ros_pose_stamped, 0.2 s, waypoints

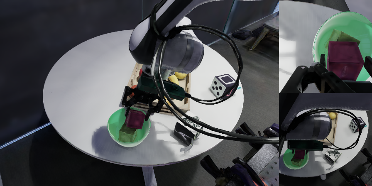R 521 244 103, -5 45 -89, 54 76 36, 72. Camera 202 473 613, 56 -43 -71, -60 -80 1
pose: {position: {x: 0.5209, y: 0.2441, z: 0.1027}, orientation: {x: -0.271, y: -0.934, z: -0.217, w: 0.090}}
gripper: {position: 0.0720}

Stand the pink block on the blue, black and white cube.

pose: {position: {x: 0.5208, y: 0.2452, z: 0.1026}, orientation: {x: -0.271, y: -0.933, z: -0.217, w: 0.090}}
gripper: {position: 0.0681}
